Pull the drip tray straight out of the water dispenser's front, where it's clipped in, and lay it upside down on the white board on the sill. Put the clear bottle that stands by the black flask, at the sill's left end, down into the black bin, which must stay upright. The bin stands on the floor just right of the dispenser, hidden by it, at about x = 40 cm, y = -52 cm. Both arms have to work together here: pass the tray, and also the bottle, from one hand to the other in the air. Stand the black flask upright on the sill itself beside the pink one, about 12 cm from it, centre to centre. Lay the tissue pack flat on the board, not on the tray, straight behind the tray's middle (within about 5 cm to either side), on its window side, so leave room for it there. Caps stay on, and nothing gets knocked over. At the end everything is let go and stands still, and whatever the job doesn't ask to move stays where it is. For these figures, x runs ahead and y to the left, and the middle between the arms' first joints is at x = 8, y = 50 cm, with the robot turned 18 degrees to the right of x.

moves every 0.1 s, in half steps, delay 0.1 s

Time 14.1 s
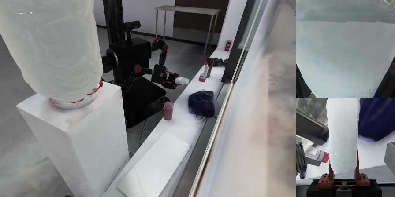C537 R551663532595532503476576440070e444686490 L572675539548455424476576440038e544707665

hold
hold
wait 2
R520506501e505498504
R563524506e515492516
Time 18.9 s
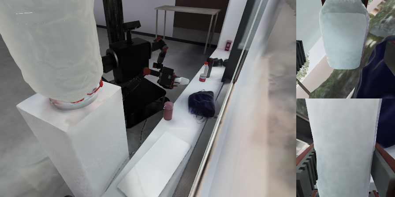C537 R568669532595533502475576440038e449682494 L566680547547455424475576440069e537705674

R530472354510526495500e496494483
R529470309512534495500e494492479
R521474276515538497500e497490476
R503484256520540498500e495488475
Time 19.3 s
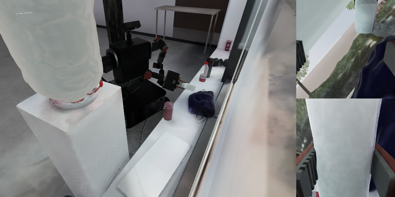C537 R574664498594531485466581453038e448681490 L566680547547455424475576440069e537705674

R481498239523542498500e493486471
R459510236524544497500e492486467
R439526242525542498500e490484465
R423542261527540499500e490482465
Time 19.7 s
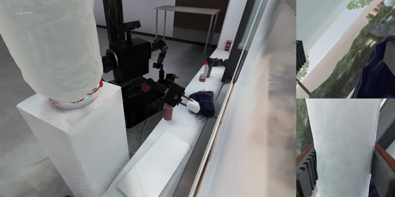C537 R569664442586534461456588480038e447678484 L566680547547455424475576440069e537705674

R412554286528536498500e487482466
R411562318528530498500e486482467
R413566347528528498500e488482468
R421564380525522498500e488484471
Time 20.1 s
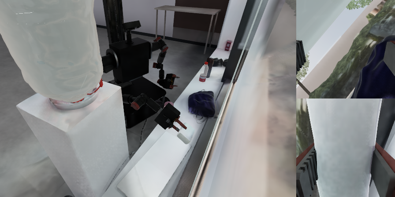C537 R550677398574543449456589510038e444674477 L566680547547455424475576440069e537705674

R432556407521518497500e487486476
R450550436517512496500e490490481
R464536456513508498500e492492485
R480518477508506499500e495494490
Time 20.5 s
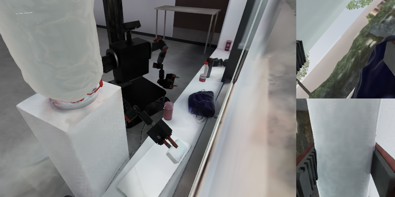C537 R538688380569549447459587528038e442671472 L566680547547455424475576440069e537705674

R492506491e498498496
hold
hold
hold
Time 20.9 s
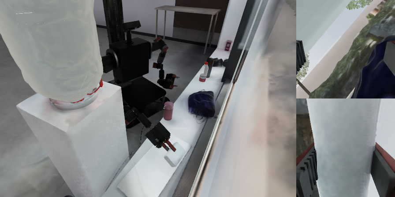C537 R536690378568551447460586531038e442671471 L566680547547455424475576440069e537705674

hold
R500502500
R500508500
R500516500
R500520500
R500522500
R500522500
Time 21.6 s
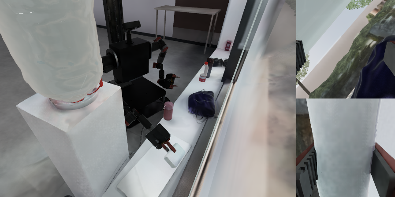C537 R536693378568551447460586531038e441672472 L566680547547455424475576440069e537705674

R500518500
R500516500
R500510500
R500506500
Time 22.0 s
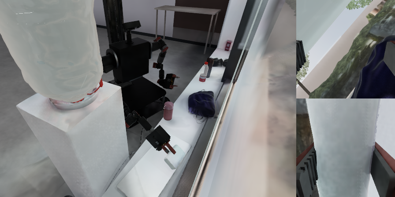C537 R536696378568550447460586531038e441673472 L566680547547455424475576440069e537705674

R500502500498500499533
R500500500500500500533
R500502500500500500524
R500500500500500500511
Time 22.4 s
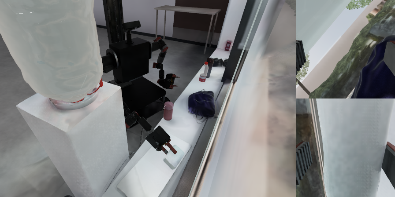C537 R536697378568550447460587531065e441673472 L566680547547455424475576440069e537705674

hold
hold
hold
R497500503
R495502506
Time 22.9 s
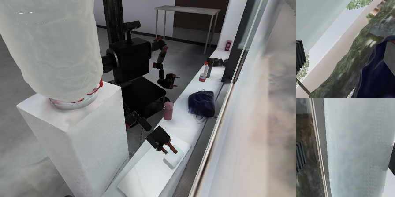C537 R536697378568550447460587531071e441673472 L566680547547455424475576440069e537705674

R491502508
R485502511
R484504513
R485504511
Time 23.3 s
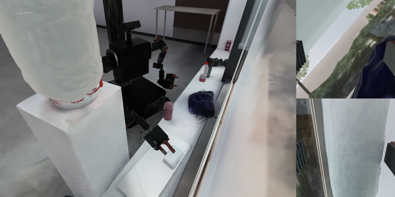C537 R533697379568550446460587531071e440676474 L566680547547455424475576440069e537705674

R485502511
R485502511
R491502508
R491500508
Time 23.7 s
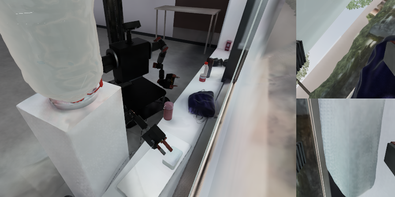C537 R530697382568550446460587531071e438680477 L566680547547455424475576440069e537705674

R489500509
R491500508
R492492506
R491486508
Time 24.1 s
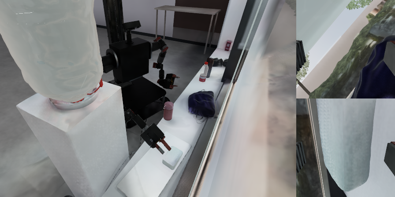C537 R528697383568550447460587531071e438682478 L566680547547455424475576440069e537705674

R491482508
R491480508
R493484505
R495490503
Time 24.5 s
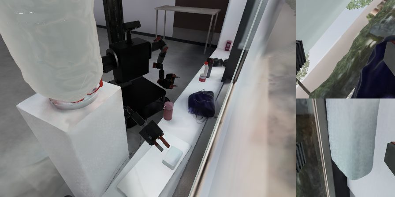C537 R526693385568550447461587531071e437682479 L566680547547455424475576440069e537705674

R497496503
hold
hold
hold
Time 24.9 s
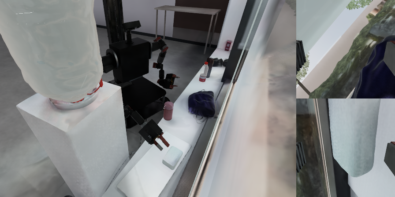C537 R526692385568550447461587531071e437682479 L566680547547455424475576440069e536705672

hold
L526484501492492503500e495506485
L590444511475474510500e480520449
L652408535456454520500e466530410
L665404559447448525500e461528388
L639426569449454525500e466520392
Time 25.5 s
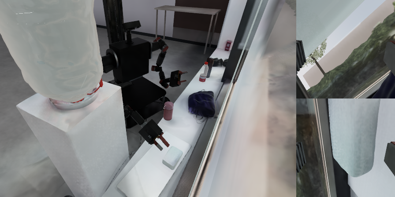C537 R526692385568550447461587531071e437682479 L588667553568447449485558420069e532709661

L589456553464468517500e477510422
L534484521486488507500e492502467
L506498505
hold
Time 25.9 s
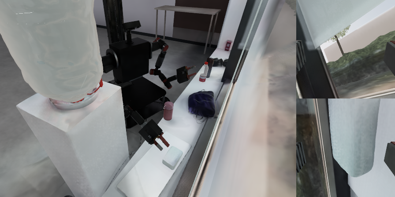C537 R526692385568550447461587531071e437682479 L604658561580446475497539408069e528711647

hold
hold
L511500509495496503500e501500493
L538504538483486514500e502502476
L570516573469472527500e504502459
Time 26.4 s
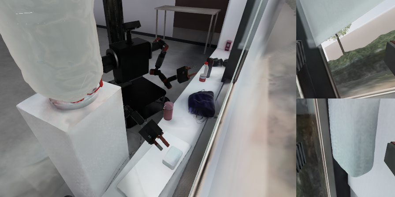C537 R526692385568550447461587531071e437682479 L606659564582448479498536407069e528711646

L584538596460462537500e505502441
L579566602457458547500e506498434
L562592597456456555500e506496429
L537608577460460556500e506492429
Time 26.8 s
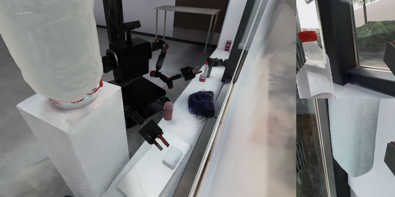C537 R526692385568550447461587531071e437682479 L623670584595475517520510402069e529711634

L514606551467468554500e505490439
L497588529476478543500e505490451
L492554512485488527500e503494471
L497518503495496509500e502498488
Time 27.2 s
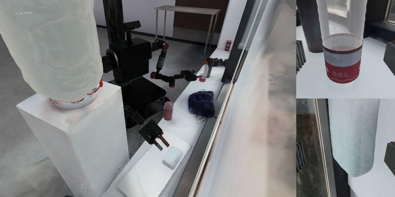C537 R526692385568550447461587531071e437682479 L625690594591513538538500408069e530710623

hold
hold
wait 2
L503502503
L507502504
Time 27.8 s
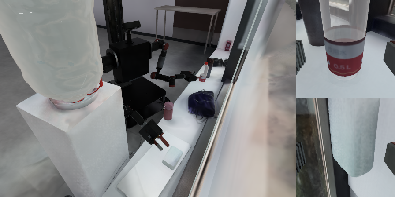C537 R526692385568550447461587531071e437682479 L625691594591516539540500408069e530709622

L516502506
L523502510
L525502511
L523502510
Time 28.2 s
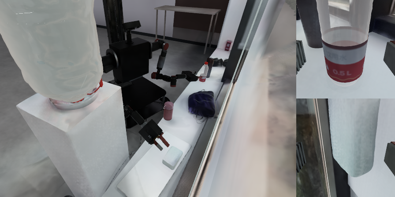C537 R526692385568550447461587531071e437682479 L629692596591516539540500408069e532710623

L523502510
L525502511
L526504512
L526504512
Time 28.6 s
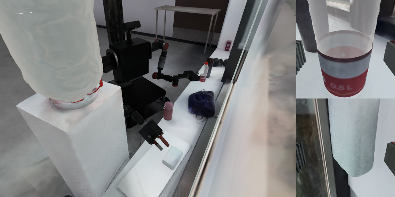C537 R526692385568550447461587531071e437682479 L634692598591516539540500408069e535710624

L516502506
L515502505
L519504508
L515502507
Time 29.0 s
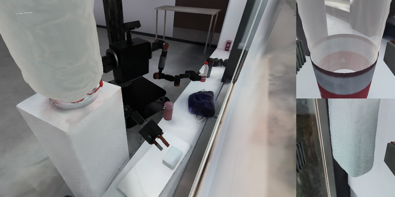C537 R526692385568550447461587531071e437682479 L638693600591516539540500408069e538710625

L513502506
L518502507
L515502507
L510502503
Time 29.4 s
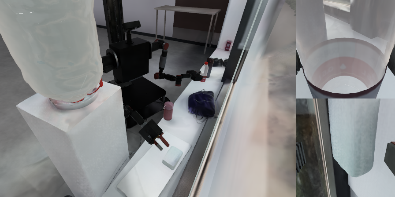C537 R526692385568550447461587531071e437682479 L641693601591516539540500408069e540710626

L510502503
L506500502500500500476
L502500501500500500476
L500500500500500500485
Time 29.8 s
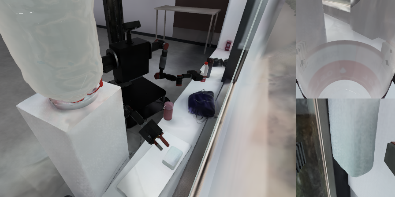C537 R526692385568550447461587531071e437682479 L643694602591516539540500408062e541710627

L500500500500500500485
L500500500500500500485
L500496500
L500492500
L500484500
L500476500
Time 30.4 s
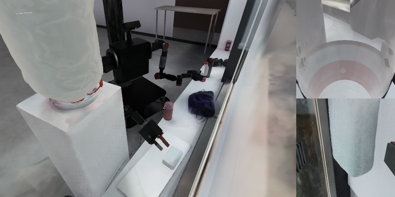C537 R526692385568550447461587531071e437682479 L643693602591517539539500408061e541710626

L500474500
L500474500
L500480500
L500486500
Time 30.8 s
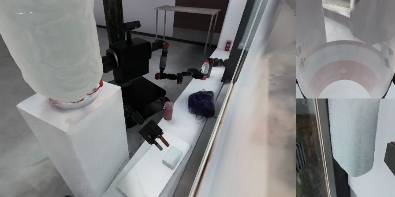C537 R526692385568550447461587531071e437682479 L643688602591517539540500408061e542709625

L500492500
hold
hold
hold
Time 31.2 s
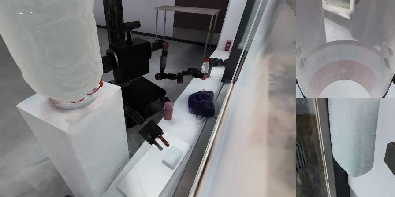C537 R526692385568550447461587531071e437682479 L643687602591517539540500408061e542709624

L501494493503502500490e500500497
L499478470512510495490e496500499
L494458439524522487490e490502505
L484442410536532483490e485504508
L468428383546540476490e481504510
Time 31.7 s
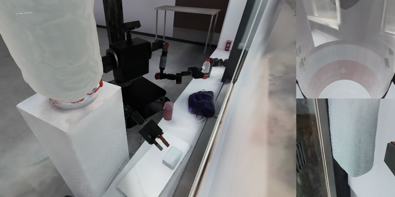C537 R526692385568550447461587531071e437682479 L642680593595506530529510405061e541709624

L445418361553544469490e478506513
L415416341558546463490e476504513
L381414325565548455490e473504513
L347424322565548448490e471504515
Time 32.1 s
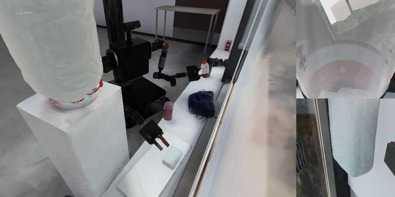C537 R526692385568550447461587531071e437682479 L628662561597476492504547412061e536710627

L316438330564544444490e470504517
L290450342560542439490e470502514
L278464366553540438490e471502515
L277478391548534438490e471502515
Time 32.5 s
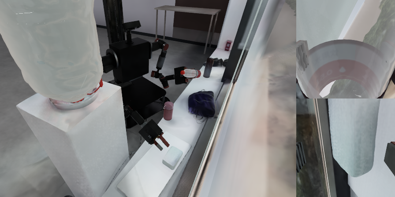C537 R526692385568550447461587531071e437682479 L587649525570453446509581442061e530711630

L289490417538528440490e474500512
L305500442530526447490e477500512
L344506464521520457490e481500510
L382506478514514468490e486500507
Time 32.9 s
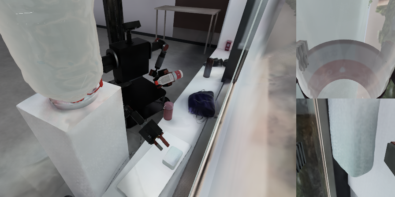C537 R526692385568550447461587531071e437682479 L543647508534449421535585461061e525711632

L433506490508508481490e492500503
L477502496502504494490e496500502
hold
hold
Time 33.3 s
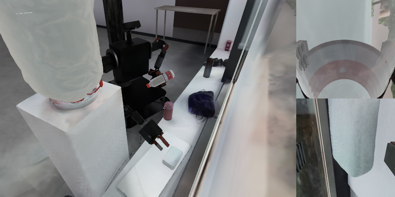C537 R526692385568550447461587531071e437683479 L531648506524450417544582463061e524711633

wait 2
R500500506503500497500e499502502
R503500524511500491500e497510510
R504496551521500481500e495520522
R502492575532498472500e493530533
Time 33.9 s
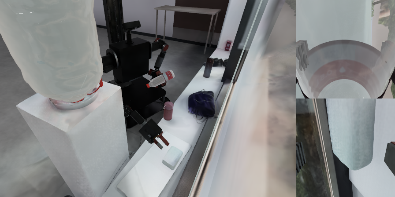C537 R526692389571549449465587536071e437684481 L531648506524450417544582463061e523711633

R499488597540496466500e489534543
R495478614547496464500e487538552
R485468632551492462500e483540559
R473456643549490461500e480540567
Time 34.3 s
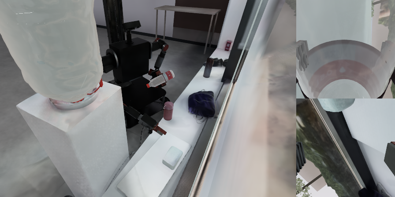C537 R525687411584542466486577562071e434692491 L531648506524450417543582463061e523711633

R458450654551486462500e476540574
R446444662551482465500e476536577
R433440664547482469500e474530580
R426442660541480474500e472526579
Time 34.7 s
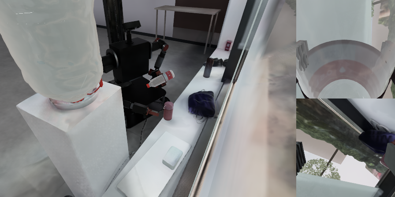C537 R515675444596525490496550586071e429699506 L531648506524450417543582463061e523711633

R420446658537478479500e472520576
R421454651531480485500e473514572
R424462638523480491500e475510566
R433472622518482494500e479506556
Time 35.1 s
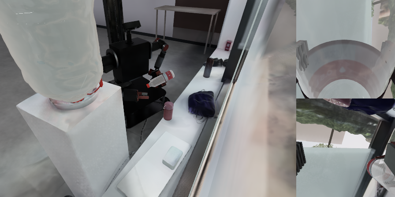C537 R499664478599512510488527595071e424703521 L531648506524450417543582463061e523711633

R445482598513486498500e483502548
R459488573508490499500e487500536
R479492540504494498500e493500520
R493498515e496500507
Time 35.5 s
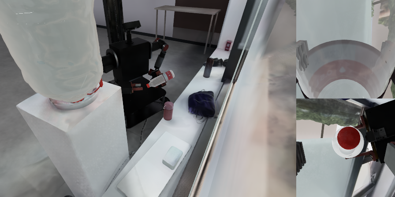C537 R489660496598508520479520596071e421704530 L531648506524450417543582463061e523711633

hold
hold
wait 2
R530500502e511494512
R589502510e530482536
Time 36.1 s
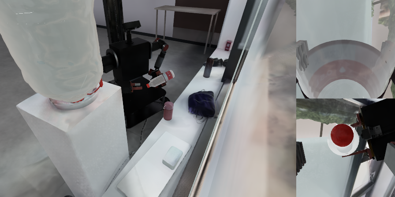C537 R489660498598508520478519596071e421704532 L531648506524450417543582463061e523711633

R598504518e532478543
R549502513e516488524
R510500503
hold
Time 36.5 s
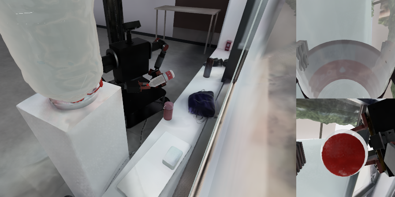C537 R503660500598507521478519596071e425701537 L531648506524450417543582463061e523711633

hold
hold
R500500500500500500460
R500500500500500500460
R498500499500500500460
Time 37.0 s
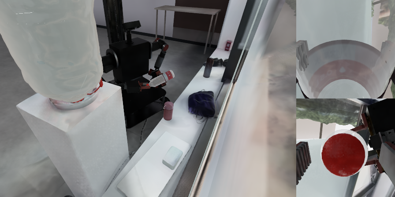C537 R503660500598507521478519596055e425701537 L531648506524450417543582463061e523711633

R500500500500500500467
R500500500500500500479
R500500500500500500484
R500500500500500500484
